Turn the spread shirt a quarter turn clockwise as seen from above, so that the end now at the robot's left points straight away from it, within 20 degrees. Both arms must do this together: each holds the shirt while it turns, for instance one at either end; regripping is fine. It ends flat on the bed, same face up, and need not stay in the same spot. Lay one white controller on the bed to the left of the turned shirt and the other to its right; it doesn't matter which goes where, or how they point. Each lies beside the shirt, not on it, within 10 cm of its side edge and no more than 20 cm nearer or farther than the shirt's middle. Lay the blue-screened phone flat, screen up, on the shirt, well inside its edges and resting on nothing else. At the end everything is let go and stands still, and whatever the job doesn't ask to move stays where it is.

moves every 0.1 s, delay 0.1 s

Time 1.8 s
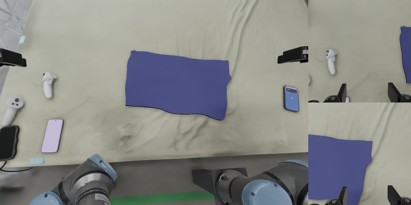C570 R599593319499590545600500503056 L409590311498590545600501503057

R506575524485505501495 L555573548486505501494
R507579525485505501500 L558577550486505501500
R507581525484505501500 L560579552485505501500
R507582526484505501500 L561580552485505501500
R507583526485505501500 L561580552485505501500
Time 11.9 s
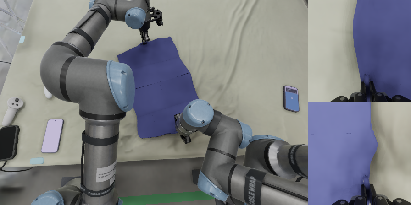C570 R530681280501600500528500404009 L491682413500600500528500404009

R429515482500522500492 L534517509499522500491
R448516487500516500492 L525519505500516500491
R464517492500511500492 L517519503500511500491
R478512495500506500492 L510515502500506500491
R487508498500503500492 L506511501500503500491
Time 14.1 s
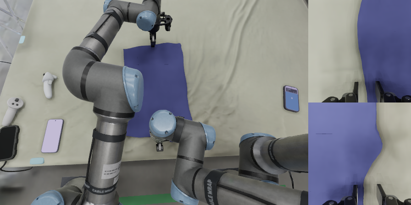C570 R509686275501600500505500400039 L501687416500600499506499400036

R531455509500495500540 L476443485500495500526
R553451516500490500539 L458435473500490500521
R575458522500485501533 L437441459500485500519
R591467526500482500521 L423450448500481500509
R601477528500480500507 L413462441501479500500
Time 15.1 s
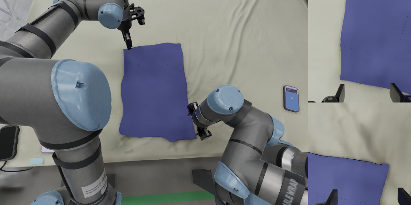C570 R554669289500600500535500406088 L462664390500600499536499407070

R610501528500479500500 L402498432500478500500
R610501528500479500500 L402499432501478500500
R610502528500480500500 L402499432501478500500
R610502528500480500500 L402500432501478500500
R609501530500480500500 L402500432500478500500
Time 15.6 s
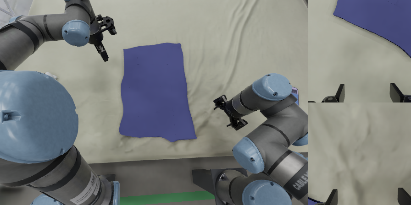C570 R583669297500600500552500415088 L435664372501600500554499416070

R609501530500480500500 L402500432500478500500
R610501530500480500500 L403500432500478500500
R610501530500479500500 L403500433500478500500
R610501530500479500500 L403500433500478500500
R611501530500479500500 L403500433500478500500
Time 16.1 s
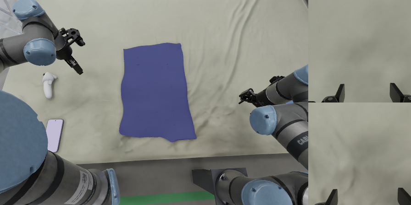C570 R616669306500600500569500428088 L405664352501600500572499431070

R611502530500480500500 L402501432500478500500
R611502529500480500500 L402501432500478500500
R611506529500480500500 L402501432501477501500
R610509529500479500500 L402500432501477501500
R609517529500479500500 L403503432500477501500
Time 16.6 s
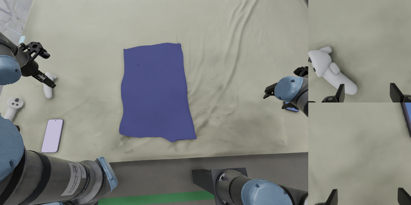C570 R648670315500600500583500445088 L376664332501600500586499449070

R608523529500479500500 L403505432500478500500
R599528526500481500500 L403511433500478500500
R590530524500483500500 L403516433500478500500
R574528519500486500500 L411521438500479500500
R560525516500488500500 L419524443500481500500
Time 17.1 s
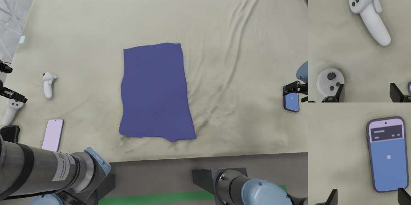C570 R679676324500600500593500463088 L346667313500600500596500471070

R543519511500491500500 L435521454500485500500
R531514508500494500500 L448518463500488500500
R520509505500496500500 L465512476500492500500
R512506503 L478507485500495500500
R507503501 L488503492
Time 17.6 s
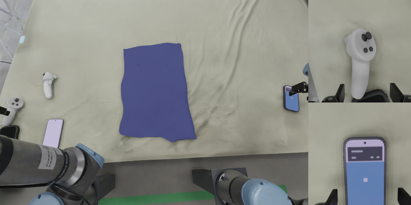C570 R692681327500600500596500472088 L327673299501600500599499486070

R504502501 L494501496
R502501500 L497500498
L498500499
hold
hold
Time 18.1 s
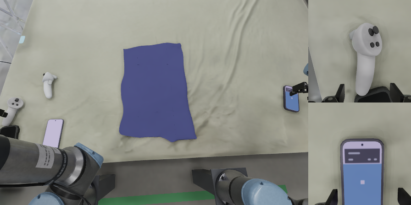C570 R693682327500600500596500472088 L326673298501600500599499487070

hold
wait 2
R497505502 L501503503500507500500
R495510504 L501507506500513500500
R494516504 L501514507500515500500
R493521504 L501520507500515500500
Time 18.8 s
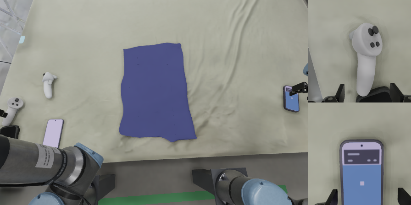C570 R693683328500600500596500472088 L325674298501600500599500483070

R494522502 L501525505500510500500
R496522501 L502529503500507500500
R497519500 L502530501500504500500
R498516500 L502530501
R498512500 L502526500
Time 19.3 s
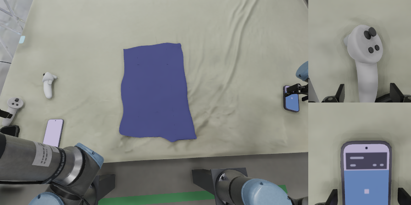C570 R692689329500600500596500472088 L325682300500600500596500473070

R498509500 L502522500
R498506500 L502516500
R498504499 L502512500
R498502499500500500460 L502507500500500500460
R499501499500500500460 L501504500500500500460
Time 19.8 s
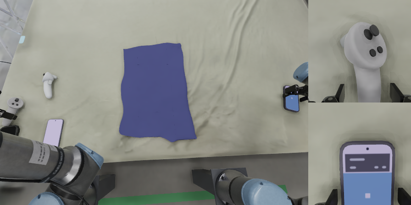C570 R691691329500600500596500472088 L325687300500600500596500472070

R499501500500500500460 L501502500500500500460
L501502500
R499500500500500500460 L502501500500500500460
R499500500500500500460 L501501500500500500460
R499500500500500500460 L501500500500500500463
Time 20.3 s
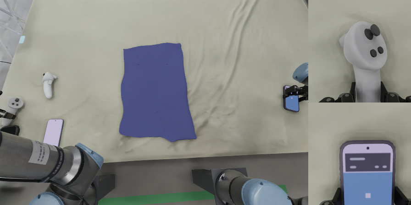C570 R691691328500600500596500472076 L325688300500600501596500472037

R500500500500500500460 L501500500500500499463
R499491500 L501494500500500499463
R499483500 L501488500
R488468501 L505475501
R479453503500499500490 L506462503
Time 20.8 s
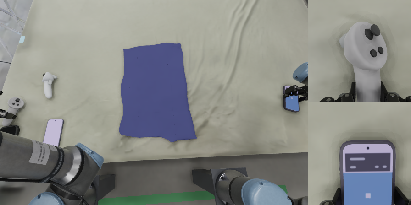C570 R691690328500600500596500472076 L326687300501600500596499472037

R453451506501498500490 L520453507500499501490
R430453508500496500490 L533448512500497501490
R410463508500495500490 L547450516500497501490
R397471509500495500490 L558454519500496500490
R391480509500494500490 L566461521500496500490
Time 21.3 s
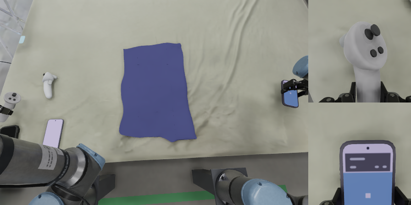C570 R675677330500600500597500475076 L333674302500600500596500474037

R387486509500494500490 L571466522500496500490
R386491509500494500490 L574473524500496500490
R385495509501494500490 L576478524500496500490
R385497510501494500490 L577484525500496500490
R384498510501494500490 L578489525500496500490
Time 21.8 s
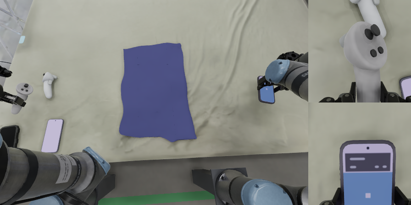C570 R641674333500600499598500481076 L354665309500600500597500478037

R384499510500494500490 L578493525500496500490
R384499510500494501490 L579496525500496500490
R384499510500494501490 L579498525500496500490
R383499510500494501490 L579499525500496500490
R383499510501494500490 L579500525500495500490
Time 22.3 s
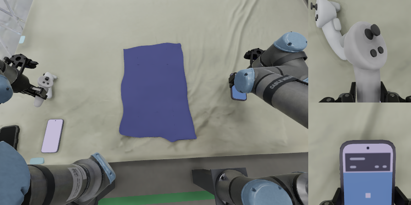C570 R606674337500600500599500487076 L378663317501600500598500482037

R383499510501494500490 L579500525500495500490
R383500510501494500490 L579502525500495500490
R383500511501494500490 L579503525500496501490
R383500511500495500490 L578508525500496501490
R383500511500495500490 L577511526501496501490
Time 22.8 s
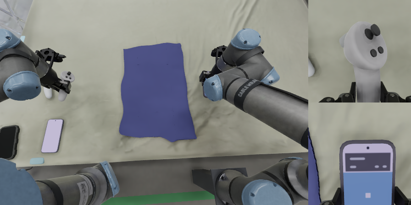C570 R568674340500600500600500494076 L404664325500600500599500487037

R383501511500495500490 L576517526501496500490
R383503511500494500490 L574522525501496500490
R383507511500494500490 L572528524500496500490
R383510511500494500490 L571533524500496500490
R393516509500494500490 L562537521500496500490
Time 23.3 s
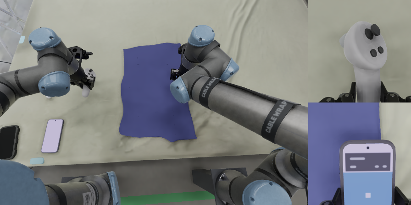C570 R533675344500600500600500500076 L427671333500600500600500491037

R402521508500495500490 L554540518500496500490
R424527506500496500490 L539538514
R443532505 L527536510
R463530504 L516530507
R479528503 L508524504
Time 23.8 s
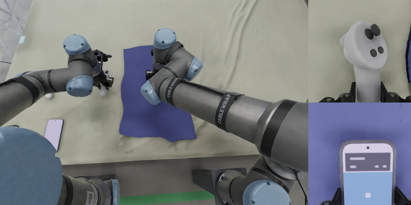C570 R510682346500600500600500504076 L440681337500600500600500494037

R488521502 L504518502
R494515502 L501512501
R497509502 L500507500
R498504501 L500503500
R499502501
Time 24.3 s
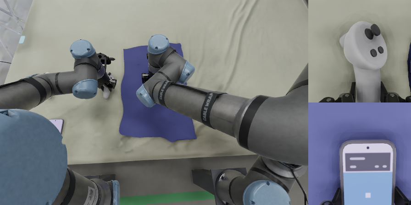C570 R506688346500600500600500505076 L441687337500600500600500495037

hold
hold
hold
R500499501500500500514 L500499501500500500533
R500498501500500500512 L500499501500500500533
R500494501500500500512 L500496501500500500533
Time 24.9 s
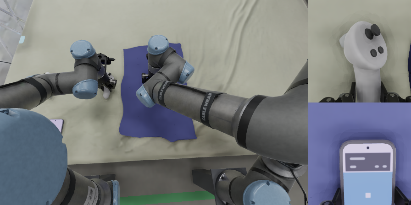C570 R506689346500600500600500505076 L441687337500600500600500495037

R500490500500500500512 L500493501500500500533
R503474499500500500512 L499481500500500500533
R506459499 L499469500501500500518
R526445495502500501500 L487455500501498500500
R546436491 L475445499501496500500
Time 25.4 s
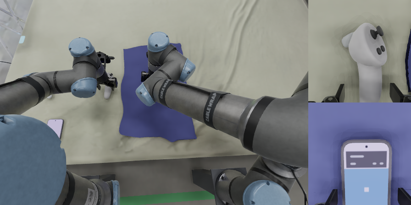C570 R506684346500600500600500505088 L441683337500600500600500495070

R569438485504500501500 L456446498500493500500
R586444481504500500500 L442451497500491500500
R597451478505500500500 L430460496500489500500
R603455477505500500500 L423468495500488500500
R605458476505500500500 L419477495500487500500
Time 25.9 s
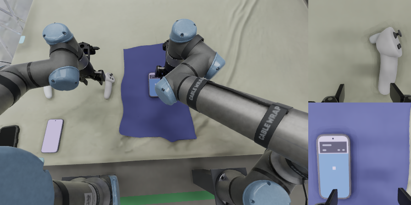C570 R526666342499600504600500505088 L428669337500600500600500502070

R606459475505500500500 L416484495500486500500
R607460475505500500500 L415492495500486500500
R607461475505500500500 L414498495500486500500
R607461474505500500500 L414504495500486500500
R607461474505500500500 L414510495500486500500
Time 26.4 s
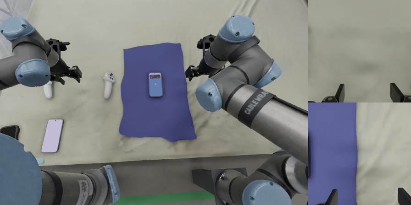C570 R558653336499600509600501505088 L403664336500600500599500516070

R607461474505500500500 L414515495500486500500
R607461474505500500500 L415519495500486500500
R599464476505500500500 L421521495500488500500
R591466477505500500500 L428521495500489500500
R573473481504500500500 L442518496500491500500
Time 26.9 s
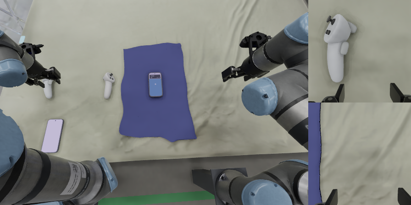C570 R589641329499599514600500505088 L378669335500600500595500530070

R558479484 L454515497500493500500
R539486489 L469510498500495500500
R524491493 L481506499500497500500
R513495496 L489503499
R506497498 L494502500
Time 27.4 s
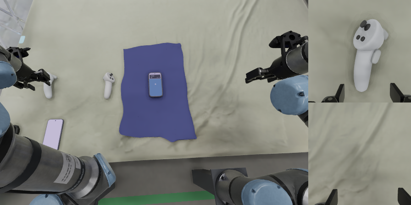C570 R606635325499599517600500505088 L365673334500600500593500537070

R503498499 L497501500
hold
hold
hold
hold
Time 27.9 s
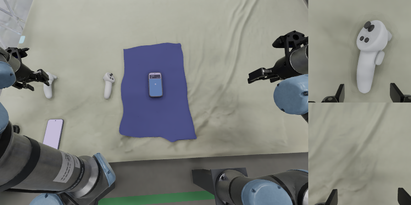C570 R607635324499598517600500505088 L364673334500600500593500537070

hold
L499507505500505500500
L497514510500511500500
L497524511500512500500
L497533511500512500500
L498536508500509500500
L499537505500506500500
L501532502500503500500
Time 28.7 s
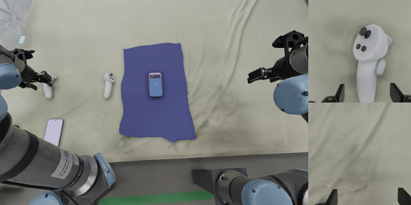C570 R607635324499598517600500505088 L363680337500600500596500527070

L501526500
L501517500500501500460
L501510499500500500460
L501505499500500500460
L501503499
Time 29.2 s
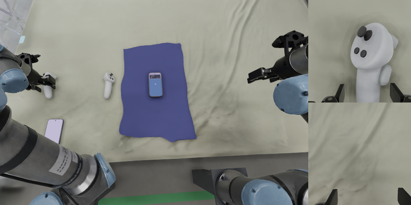C570 R607635324499598517600500505088 L363687337500600500597500525066

L501502499500500500460
L501501499500500500460
L501501499500500500461
L501501499500500500461
L501501499500500500461
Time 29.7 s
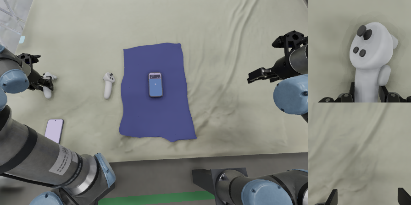C570 R607635324499598517600500505088 L363687337500600501597500525038

hold
L501492499
L501484499
L510467500
L518452501
L541444503500501500490
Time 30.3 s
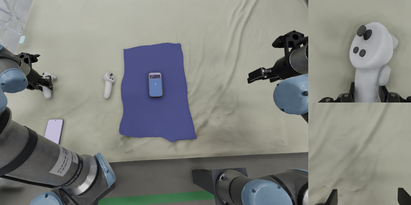C570 R607635324499598517600500505088 L364683337500600500597500525038

L561440503
L580445503
L594451503500502500490
L603462502
L608471502
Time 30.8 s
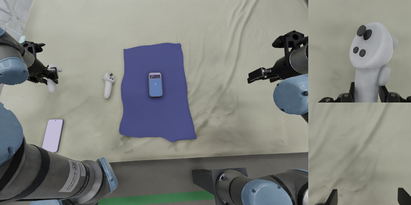C570 R607635324499598517600500505088 L382668338500600500597500524038

L611481502
L613488502500502500490
L614494502
L615497502
L615499502
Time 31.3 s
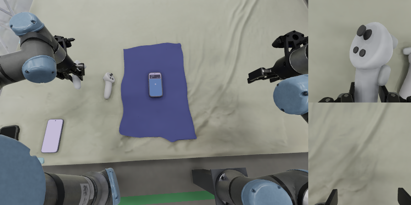C570 R607635324499598517600500505088 L415663339500600500597500523038

L615499502500502500490
L615499502
L615500503
L615500503
L615500503500502500490
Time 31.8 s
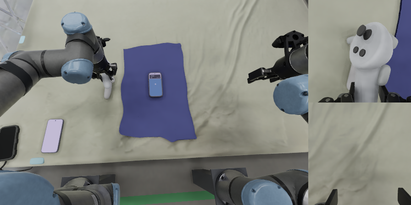C570 R607635324499598517600500505088 L450663340500600500598500521038

L615500503
L615500503
L615500503
L615500502500502500490
L615500502
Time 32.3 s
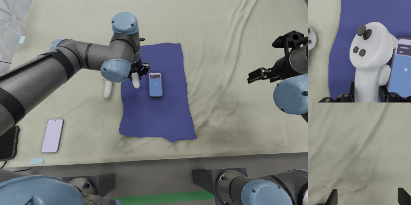C570 R607635324499598517600500505088 L484663341500600500598500520038

L615500502
L615501502500502500490
L615502503
L615508503
L614514503500502500490
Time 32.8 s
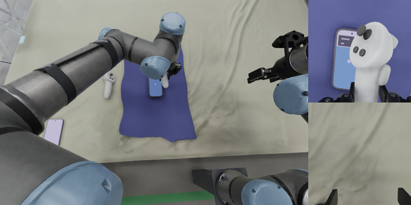C570 R607635324499598517600500505088 L519664342500600500598500518038

L612524502
L609533502
L597540501
L586545501500502500490
L565545500
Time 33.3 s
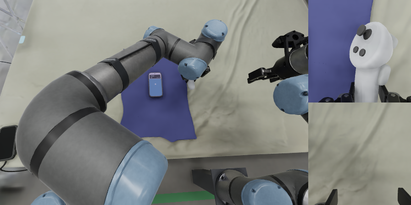C570 R607635324499598517600500505088 L552671344500600500599500516038

L548545500
L530538500
L518532500
L509523500
L505516500
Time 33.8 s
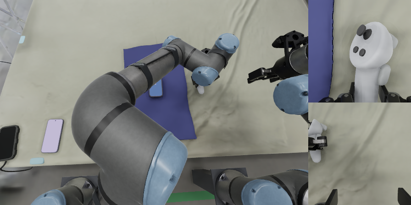C570 R607635324499598517600500505088 L565684344500600500599500515038

L502509501
L501505500
L501502500
hold
L500500500500500501532
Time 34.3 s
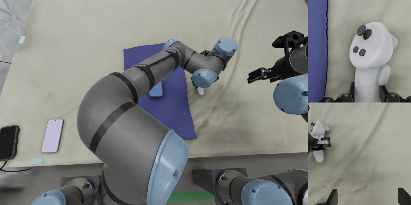C570 R607635324499598517600500505088 L566687344500600500599500515038

L500499500500500501532
L500495500500500500532
L500490500500500500532
L500474500500500500531
L500457500500500500516
